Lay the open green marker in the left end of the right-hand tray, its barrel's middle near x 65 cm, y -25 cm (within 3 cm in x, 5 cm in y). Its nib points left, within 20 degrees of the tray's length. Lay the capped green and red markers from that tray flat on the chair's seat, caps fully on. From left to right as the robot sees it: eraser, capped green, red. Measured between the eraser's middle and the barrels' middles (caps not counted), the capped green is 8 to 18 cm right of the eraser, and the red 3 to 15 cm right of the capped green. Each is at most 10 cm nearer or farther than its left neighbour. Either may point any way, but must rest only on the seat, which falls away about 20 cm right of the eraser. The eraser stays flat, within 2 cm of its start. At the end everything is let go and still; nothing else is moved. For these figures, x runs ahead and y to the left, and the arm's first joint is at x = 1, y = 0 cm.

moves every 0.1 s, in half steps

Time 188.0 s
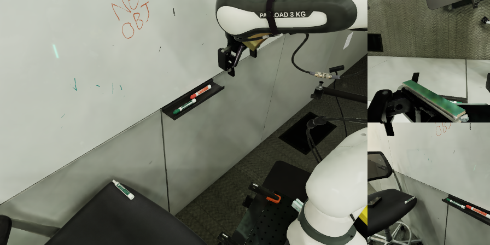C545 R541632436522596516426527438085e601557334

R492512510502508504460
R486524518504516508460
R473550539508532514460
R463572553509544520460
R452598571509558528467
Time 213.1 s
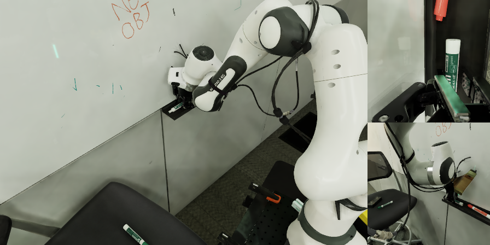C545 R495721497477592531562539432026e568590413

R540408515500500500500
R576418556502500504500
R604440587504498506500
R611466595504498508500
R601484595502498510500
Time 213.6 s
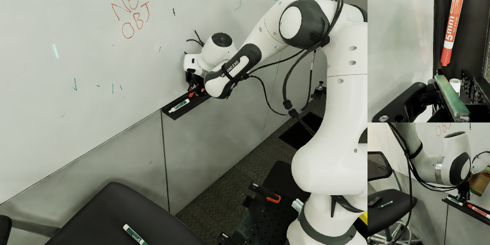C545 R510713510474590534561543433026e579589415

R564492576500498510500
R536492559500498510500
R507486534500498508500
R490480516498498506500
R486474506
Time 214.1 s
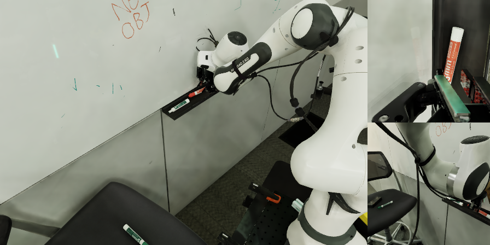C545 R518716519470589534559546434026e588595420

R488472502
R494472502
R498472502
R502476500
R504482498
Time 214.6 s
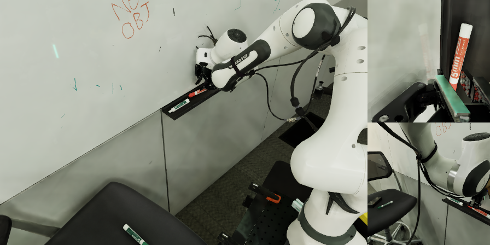C545 R516714520468588534559547434026e589595420

R506488494
R506492494
R504496492
R504498492
R502500492
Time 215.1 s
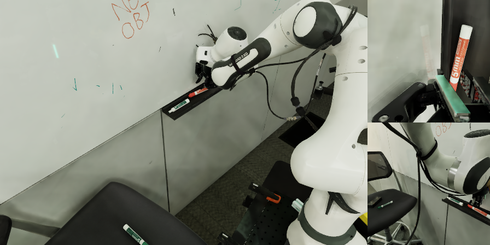C545 R517712520469589534559546434026e589594419

R502502494
R502500496
hold
hold
hold
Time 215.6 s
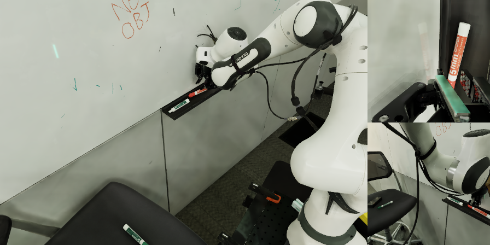C545 R517712519469589533560545434026e589593419

hold
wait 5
R506502508500502500500
R514504516500506498500
R527508527498512498500
R535510537496516496500
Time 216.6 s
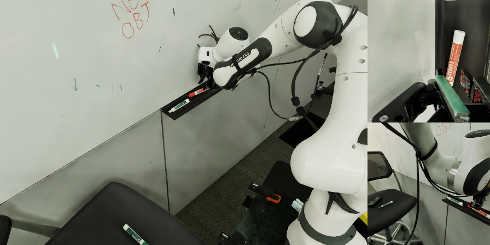C545 R520713520471589534558545432026e589593419

R535510543494518496500
R531512545494520496500
R515520536496514496500
R499530526496510498500
R488540516498506500500
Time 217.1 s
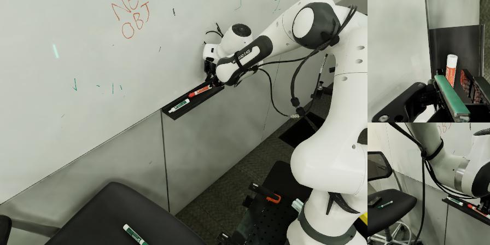C545 R527714525476591534554542427026e589594419

R484546514
R484542514
R484538516
R484534518
R485530520
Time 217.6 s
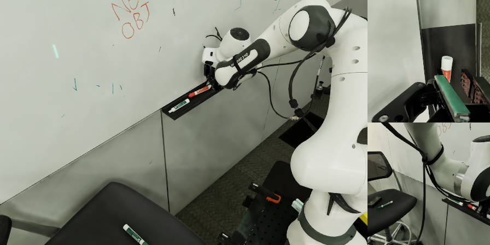C545 R527718524477592533554540426026e588596420

R485530520
R483532520
R482530518
R482530518
R482526518
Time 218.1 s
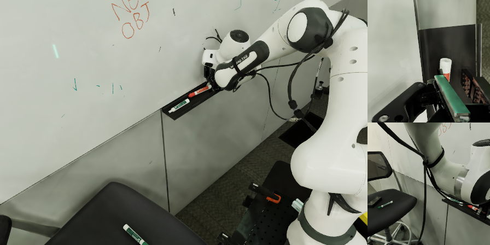C545 R527720525477592533554540426026e587598421

R482522516
R484522516
R484522516
R486522512
R490520508
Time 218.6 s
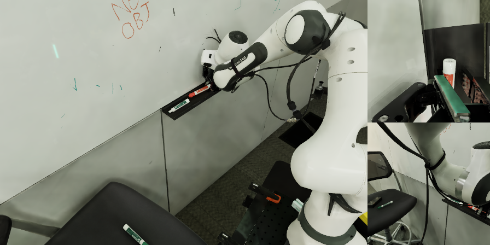C545 R525721527476591534552542426026e586600422

R496516502
R502516498
R504516494
R504516494
R506518490498498498494
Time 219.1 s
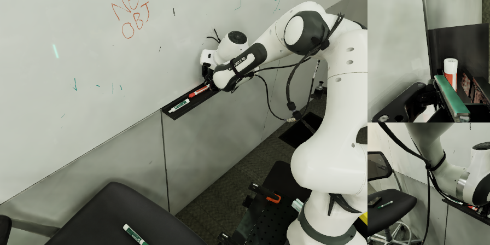C545 R525721527475590535552543426026e586600423

R510518486498498498494
R513520480496500498495
R512520482
R511520480
R511520480496500498481
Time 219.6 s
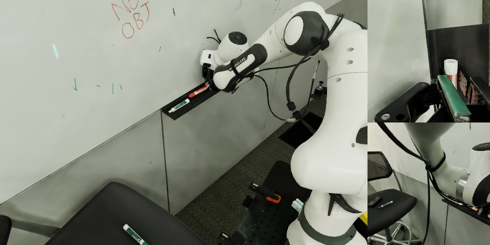C545 R525721527475590535552543426019e586600423

R511520480496498498481
R511520480496498498483
R511520480496500498484
R511520480496500498484
R511520480
R511520480
R511520480
R511520480
R511520480
R511520480
R511520480
R511520480
R511520480
R511520480
R511520480
R511520480
R513502478
R515482478
R519444473
R523404471498500500490
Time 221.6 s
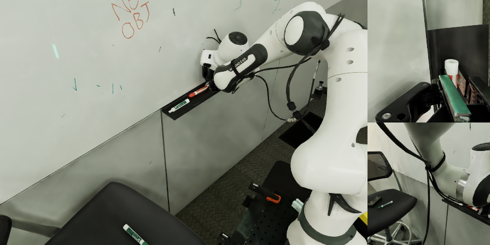C545 R525720527475590536552543427017e587599422

R519364443496506500490
R512336418494510500490
R492378364484520498490
R479432316478530497490
R468484289472536497490
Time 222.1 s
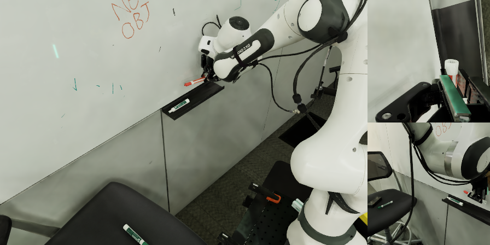C545 R520703515475590534542542420017e587584412

R466512281472538497490
R468518291476540499490
R473514303480542499490
R473510309482544498490
R473508313482544498490
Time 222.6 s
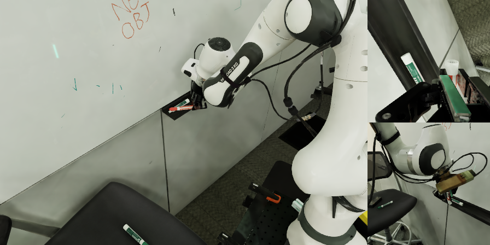C545 R507711480481595524521528406017e574574401

R471506315484544498490
R469504317484544496490
R469506321486544496490
R467506323486544496490
R469508325486544496490
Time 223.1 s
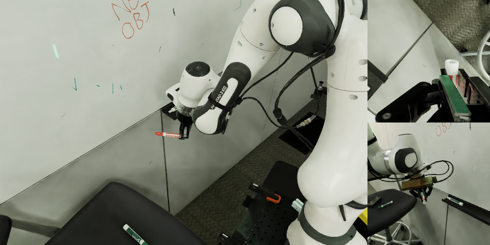C545 R495718446486598516494515401017e561570391

R469510327486542496490
R471512331488542494490
R472512333488542492490
R472514333488542490490
R470516335488542490490
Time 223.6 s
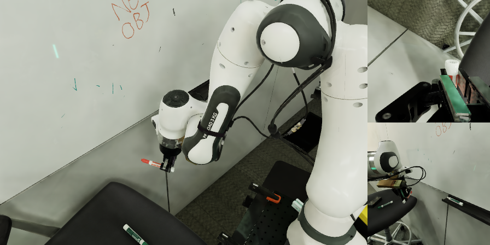C545 R483724413491599509468506406017e551570382

R470520337488544490490
R468526339488544488490
R468534343488544488490
R464538349488542486490
R469550375490536488490
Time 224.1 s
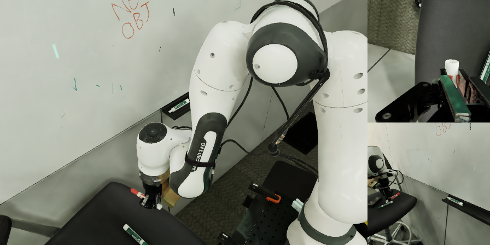C545 R473730382496600503444500417017e540573373

R473562397492530488490
R486582438494522490490
R495596470496514492490
R500590492498508494490
R502578500498504496490
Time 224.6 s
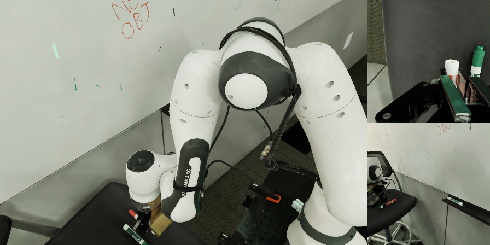C545 R471745371500600500435500424017e528583370

R502554502
R500536500
R500522498
R500516498
R504514496
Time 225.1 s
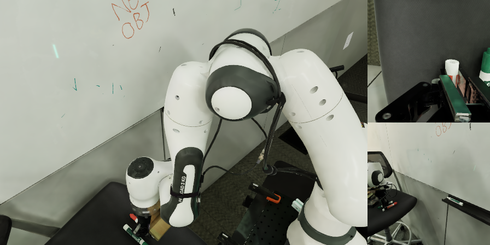C545 R470751371500600500435500424017e524589371

R506514496
R508512496
R508512496
R508512496
R508512496
R508512496
R508512496
R508506496498500498518
R508500496498500498518
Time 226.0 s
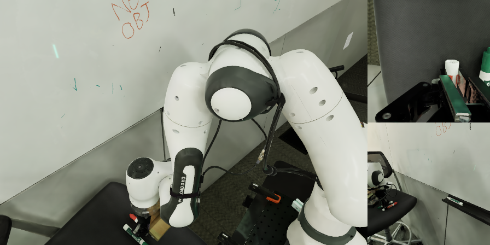C545 R470752371500600500435500424020e524589371

R508482496498500498518
R508464496498500498510
R508426494498500498540
R508392492498500498540
R505354478500500496540
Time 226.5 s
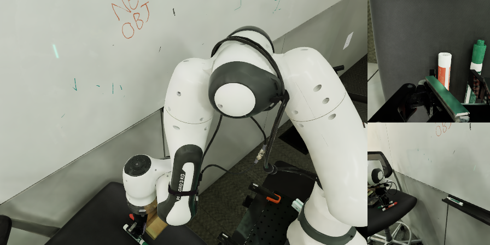C545 R466747371498600500434499425050e526586371

R505328466500500494539
R509328458500498494531
R515340456500496494523
R527376465500496492514
R533406475498496492506
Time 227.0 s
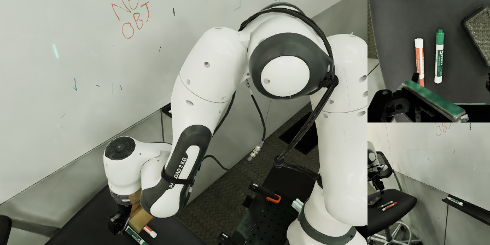C545 R459721363498600501433499426085e538572365

R540442489498494492500
R542466497498494492500
R542480501498494492500
R540486501498494492500
R538484499498494494500
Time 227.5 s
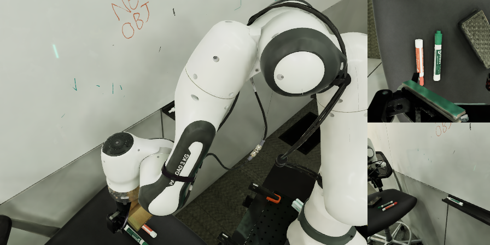C545 R460718363498600501433499426084e542569364

R536484497498494494500
R532482499498494496500
R522484499
R512488500
R504494500
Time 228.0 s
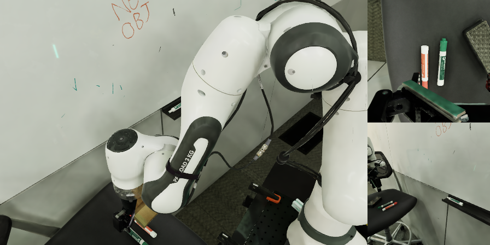C545 R465715363501600500435500424084e545567363

hold
R496504500
R496504500
R496504500
R496504500
R496504500
R496504500
R496504500
R496504500
R496504500
R496504500
R496504500
R494504500
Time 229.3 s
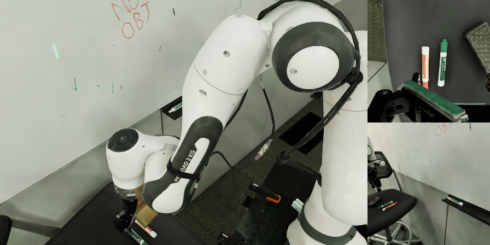C545 R465715362501600500435500424084e545567363

R494502500
R494502500
R496500500
hold
hold
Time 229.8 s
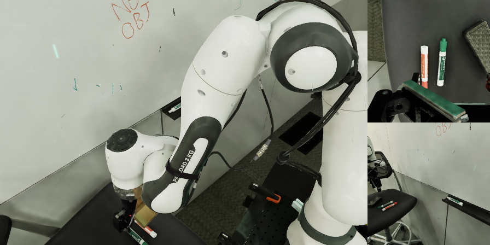C545 R464716362501600499435500424084e545567363

hold
hold
hold
hold
hold
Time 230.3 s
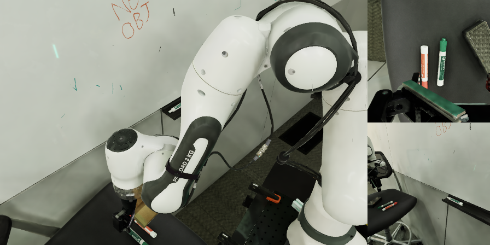C545 R464716362501600499435500424084e545567363

hold
hold
hold
hold
hold
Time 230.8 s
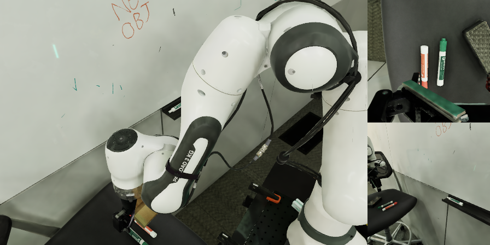C545 R464716362501600499435500424084e545567363

done
